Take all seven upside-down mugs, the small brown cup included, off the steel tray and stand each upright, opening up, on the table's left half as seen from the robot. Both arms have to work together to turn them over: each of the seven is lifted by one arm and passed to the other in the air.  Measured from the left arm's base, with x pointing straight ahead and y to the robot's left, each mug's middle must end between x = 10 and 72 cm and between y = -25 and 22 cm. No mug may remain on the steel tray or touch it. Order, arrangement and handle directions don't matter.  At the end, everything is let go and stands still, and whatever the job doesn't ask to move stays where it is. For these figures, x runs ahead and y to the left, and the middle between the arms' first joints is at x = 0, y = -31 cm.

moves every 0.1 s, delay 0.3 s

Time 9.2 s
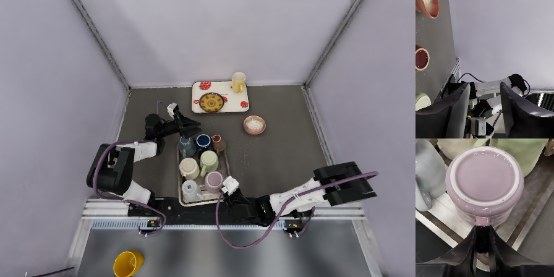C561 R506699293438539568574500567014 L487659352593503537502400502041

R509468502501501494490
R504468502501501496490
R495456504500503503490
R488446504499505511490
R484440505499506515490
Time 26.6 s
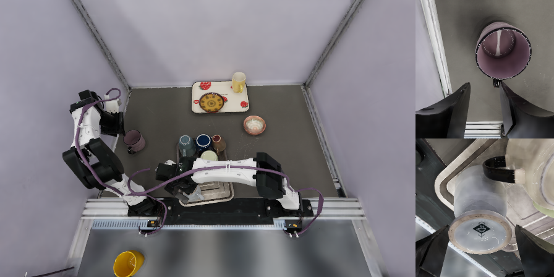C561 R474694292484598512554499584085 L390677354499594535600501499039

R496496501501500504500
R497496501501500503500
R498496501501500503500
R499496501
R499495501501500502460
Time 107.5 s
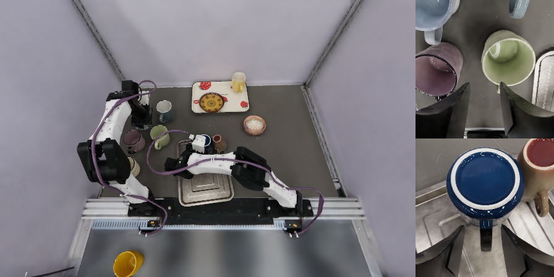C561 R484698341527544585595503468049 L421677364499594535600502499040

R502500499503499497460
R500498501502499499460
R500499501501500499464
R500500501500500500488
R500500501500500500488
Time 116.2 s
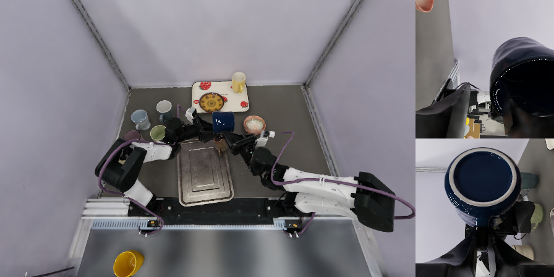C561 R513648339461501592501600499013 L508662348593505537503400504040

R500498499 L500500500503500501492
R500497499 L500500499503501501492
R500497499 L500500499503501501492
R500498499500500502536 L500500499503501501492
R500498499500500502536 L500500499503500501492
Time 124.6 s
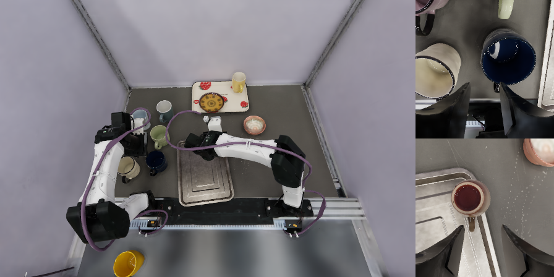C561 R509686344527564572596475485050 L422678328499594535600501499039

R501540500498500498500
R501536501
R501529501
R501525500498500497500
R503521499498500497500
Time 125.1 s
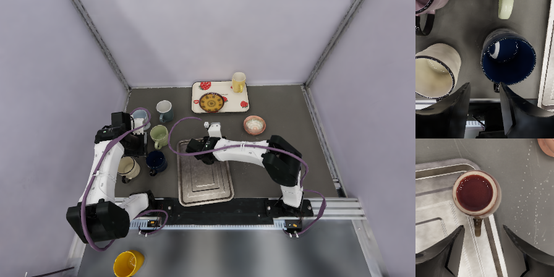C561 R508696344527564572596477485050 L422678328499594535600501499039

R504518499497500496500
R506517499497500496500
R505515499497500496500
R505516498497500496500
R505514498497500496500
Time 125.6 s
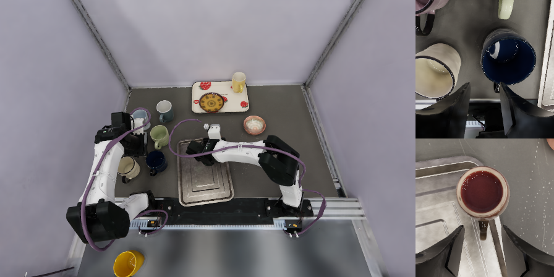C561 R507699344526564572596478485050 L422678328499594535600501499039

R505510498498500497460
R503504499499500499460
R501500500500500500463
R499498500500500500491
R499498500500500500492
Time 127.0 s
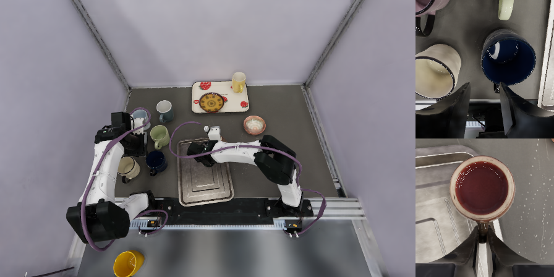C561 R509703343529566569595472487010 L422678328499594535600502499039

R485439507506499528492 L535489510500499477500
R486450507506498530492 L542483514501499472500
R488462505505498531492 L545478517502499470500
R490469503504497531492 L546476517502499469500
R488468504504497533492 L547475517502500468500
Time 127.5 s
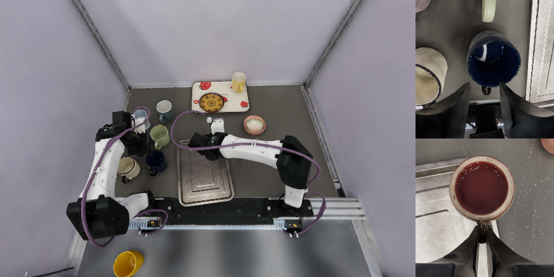C561 R507687342517570569599488488010 L427678329511593534599488500039

R485463505505497535492 L547474519502500468500
R483459505506497536492 L547472521504500468500
R482458505507497537492 L547470523504500468500
R482458505507497537492 L547469524505500467500
R482457505506498538492 L546469524505500467500
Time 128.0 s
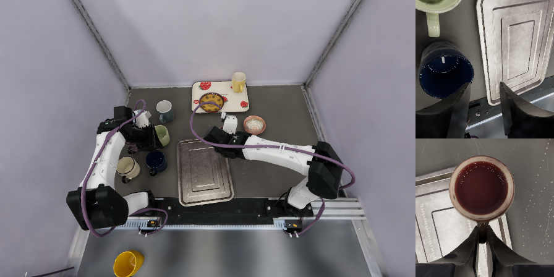C561 R509681342494572569598518489010 L442674334541585534590456502039

R482455505506498539492 L545470523504500467500
R481452505507498540492 L545472521503500467500
R481451505507498541492 L545474519502501466500
R481448505507498541492 L544472519503501466500
R482446505508498542492 L543468520504502466500
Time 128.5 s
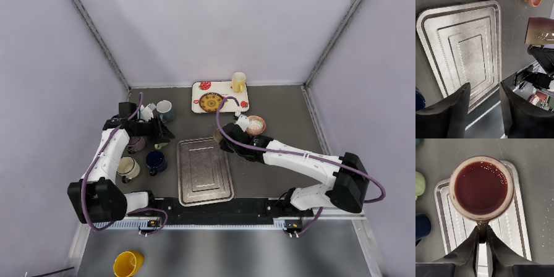C561 R509674341471566569587548491010 L457666343566564538569428501039

R483444505508498542492 L542465519505502467500
R483442504509497542492 L540464517506502468500
R484445504509497535492 L528469512506502475500
R485443504509497535492 L525471510505502477500
R486442503509497535492 L522474508505502479500
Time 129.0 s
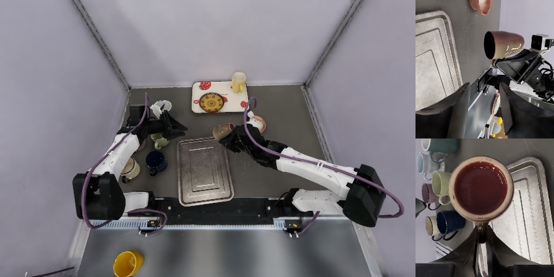C561 R509669341451553570566574491010 L472661349584537539539408502039

R489445503509498531492 L519480505504502484500
R491444501510498533492 L518486502503503486500
R492442500511497533492 L514487502503502489500
R494444500511497532492 L511491501503501491500
R495444501510498530492 L508497500501501494500
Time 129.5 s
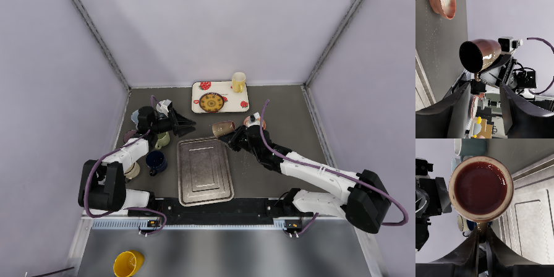C561 R508663342440538570545589490010 L482657352591515538516401502039

R495444500511498530492 L506499500501500496500
R496445498511498529492 L504502501500500498500
R497450498510498528492 L503502500
R498453498509498526492 L502501501
R498458499509498522492
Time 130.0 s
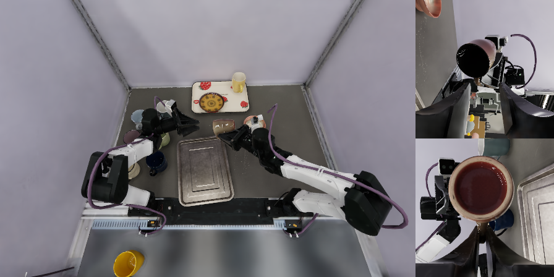C561 R507659342434524571525596491010 L485655352593508536507400502039

R498465499508498518492
R497468499508498514492
R497470498508497512492
R497469498508497511492
R497469498508498511492
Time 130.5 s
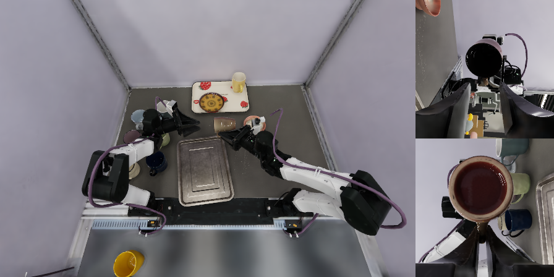C561 R508656342432513572510599492010 L486656352593507536507400503039

R498470498508498510492
R497471498508498510492
R498473498508498509492
R498476498507499508492
R499481499505499506492
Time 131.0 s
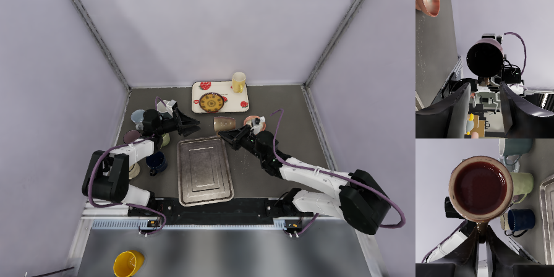C561 R508655342431511571508599492010 L486656352593507536507400502039

R500487499504500504492
R501492500503500502492
R501495499
R501498500
hold
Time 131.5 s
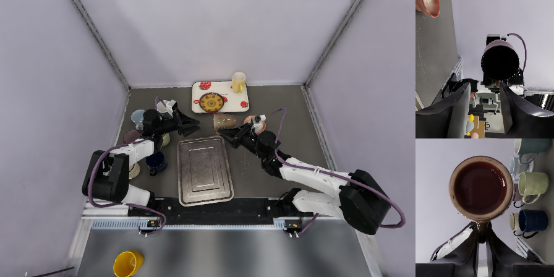C561 R507649342429502571501600498010 L486656352593507536507400502039

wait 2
L505501502
L510501504500499500500
L522501505
L531498507502500500500
L537494507
R500502500 L537490509504499499500
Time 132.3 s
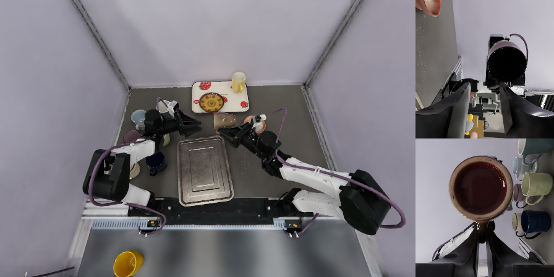C561 R507648342429500571500600499010 L488657352593508535507400503039

R500502500 L532484510505498498500
R500502500 L528483509506498498500
R498502499 L522483507506500498500
R495502496 L519483502506502498500
R494503494499496500492 L516482499506504497500
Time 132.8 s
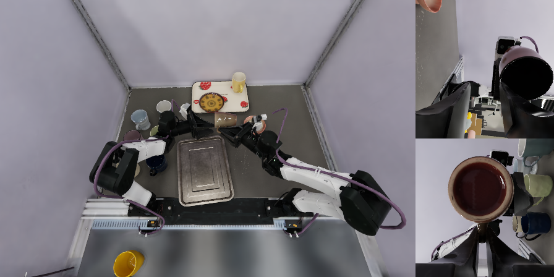C561 R508648343431500572500600499010 L501661351593511534509401507039

R493502493499496500492 L513481497506504497500
R493502493499496500492 L512480497506504497500
R494502494499496500492 L511479497506505497500
R494502494499496500492 L511479497506505497500
R495502495499496500492 L511479497506505497500
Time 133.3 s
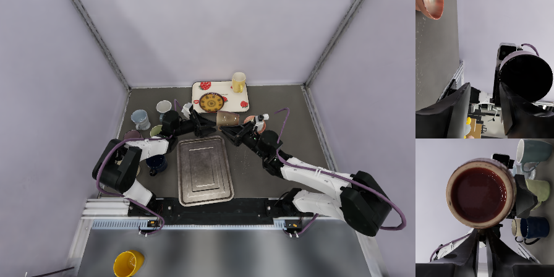C561 R509648344433500574500600500010 L504662353592512537510401507039

R496502496499497500492 L511480497506505497460
R497502497 L510480497506504497460
R505502508499504500492 L503486501505502498474
R505499508500504500492 L499494501502500499495
R505500508500504500492 L499495501501500499495
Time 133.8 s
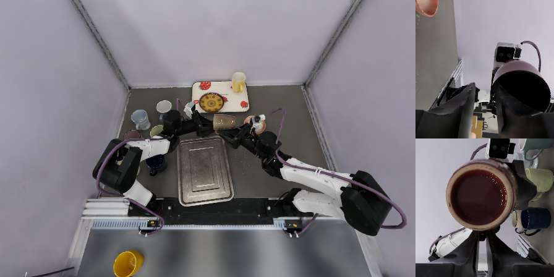C561 R506648340427501569500600499010 L506659352594509534508400504016

R505501508500504500492 L499496501501500499495
R505501507500504499540 L499496501
R504502505500503499540 L499497500
R506505501499503498534 L493502498500502501500
R507507498498502497500 L487506496499503503500
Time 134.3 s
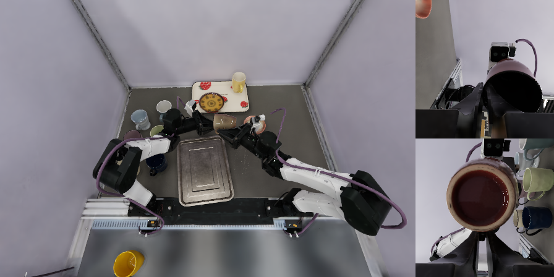C561 R506647341428500569499600499012 L507657352594508534508400502005

R515509488498501497500 L475513497498503508500
R523512480497501496500 L463519501497501513496
R522513481497501496500 L468514501498500512496
R523513479496501496500 L470512501500501516496
R524517478495501495500 L473513502501502521496
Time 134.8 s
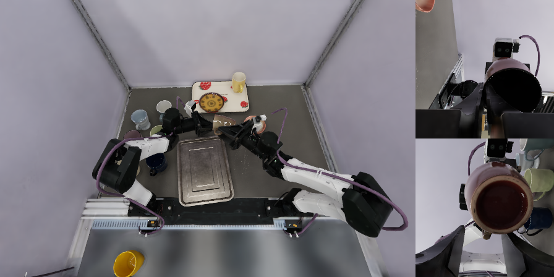C561 R508647339428500569499600499049 L504660352595512530511401504005

R525520476495501495500 L469514506501502526496
R523515477496500496500 L465517509501501529496
R516514484497500497500 L465520508500501531496
R510516490496500496500 L466524508499501532496
R504520495495500495500 L465530509497500533496
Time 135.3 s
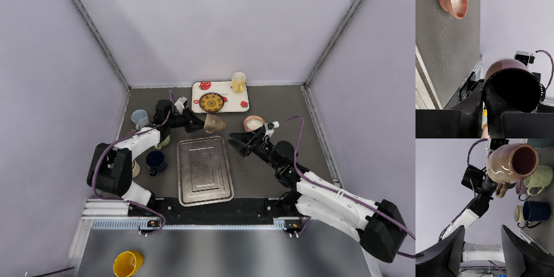C561 R518644331429497571497600501049 L493663357590531532531405503005

R502520497495499495500 L463536510495499534496
R501519498495499496500 L462537510494499534496
R501517498496499496500 L461533510495499534496
R500516498496499497500 L460529510496499533496
R500516497497499497500 L459527510496499533496
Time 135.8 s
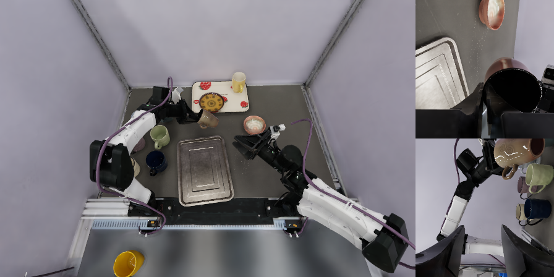C561 R521644328430496571497600502049 L484665365575556534560420498005

R500514498497500497500 L459527510496499534496
R500509498 L458526510496499534496
L458526509496499534496
L459524508496499534496
L461522508496499534496
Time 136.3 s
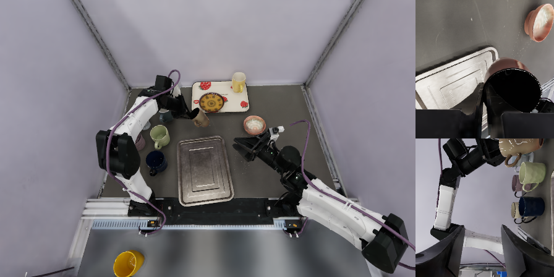C561 R521648328430500571499600499049 L474671374551578536584446498005

L461521509496499534496
L465521509496500532496
L467521510497500531496
L471525511497500526496
L476528512498500523496
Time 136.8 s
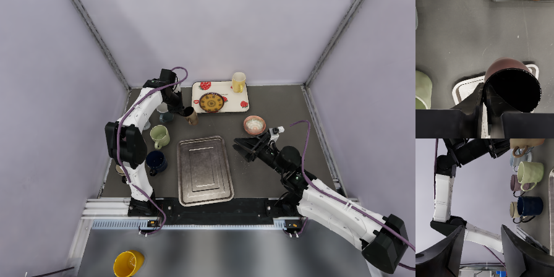C561 R521648328430501571500600499049 L464677382521590538597477500005

L483533512498500517496
L488537513498500513496
L492535510499500509496
L493532507499501507496
L492524500498501506496
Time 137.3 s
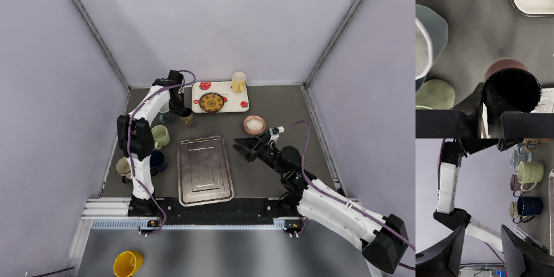C561 R521648328430501571500600499049 L458687389501593537600499500005

L491520493497501506496
L490519489495500506496
L490517487494500507496
L490514488495500506496
L490514488495500506496
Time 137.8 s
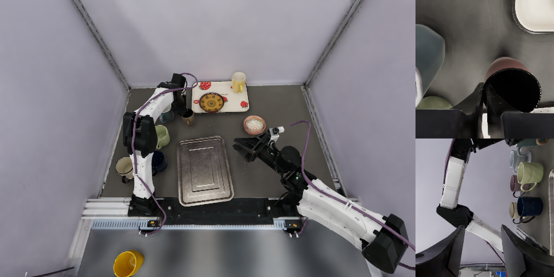C561 R521648328430501571500600499049 L459694393499592539600501500005

L490514488495500506536
L490513488495500506536
L489507482493500507531
L490498480492500506500
L491481477493500504500
L492469476494501503500
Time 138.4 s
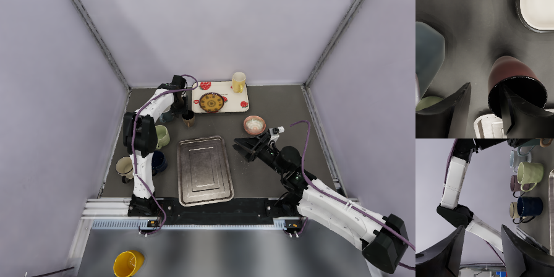C561 R521648328430501571500600499049 L458696392497592538600503500038

L493459478496501502500
L495458485
L496454489
L497456490503500500500
L497459490
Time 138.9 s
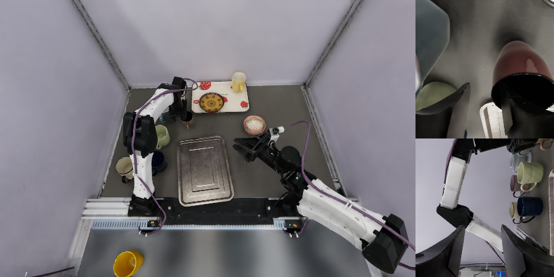C561 R521648328430501571500600499049 L455695386493595529600507500039

L497462491
L497463492503500500500
L498467493503500500500
L498469494504500500500
L499468497505500499500
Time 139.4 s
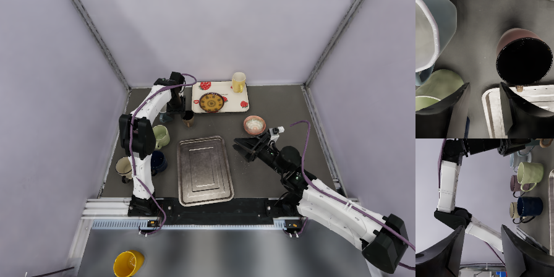C561 R521648328430501571500600499049 L455687384493595530600507500039

L499467499506500499500
L500467500506500499500
L499470499505500499500
L499473498504500499500
L499476497503500500500
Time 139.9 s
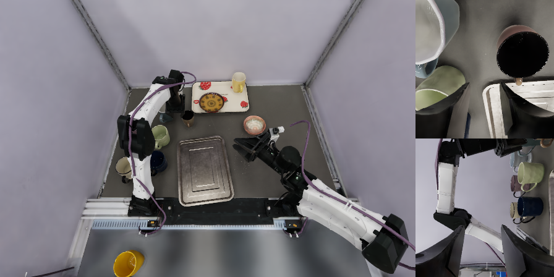C561 R521648328430501571500600499049 L455684384493595531600507500039

L499477496503500500500
L499477497503500499500
L499479497503500499500
L499480497503500499500
L499485498
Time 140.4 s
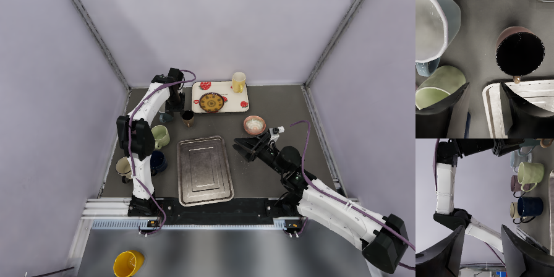C561 R521648328430501571500600499049 L455682384494595532600507500039

L499492499
L500501500
L500506500
L500506500
L500506500
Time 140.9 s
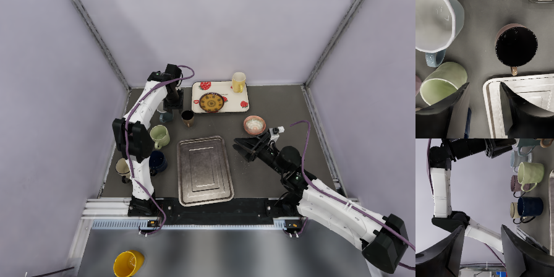C561 R521648328430501571500600499049 L455675384495593536600506500039

L500506500
L500506500
L500506500
L500506500
L500506500
L500506500
L500505500
L500505500
L500505500
L500505500
L500504500
L501502500
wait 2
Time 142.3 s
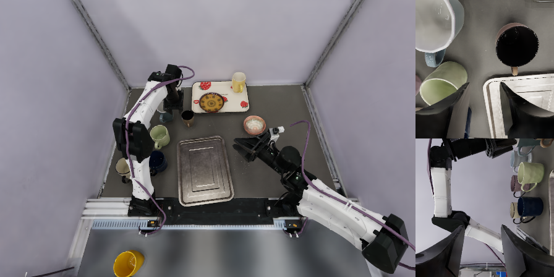C561 R521648328430501571500600499049 L455676383494594535600506500039

hold
hold
hold
hold
hold
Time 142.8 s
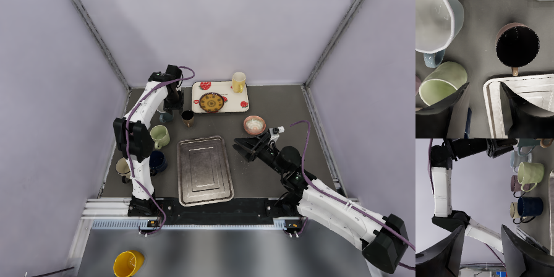C561 R521648328430501571500600499049 L455676383494594535600506500039

done
